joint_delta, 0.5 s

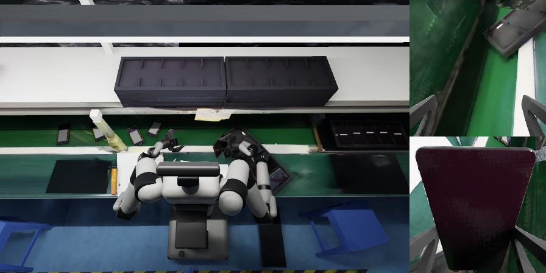R joints 35 39 22 -128 -19 -47 -67, 326 -149 189, 29 76 -59, 66 29 69, 77. L joints 31 38 3 -123 -12 -26 -46, 377 82 184, 46 -84 -29, -80 -24 -55, 89. Camera -199 -39 1317, 46 -1 -89, -1 -100 1

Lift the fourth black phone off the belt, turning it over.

R550551604398483586399487 L514497563448547747489501
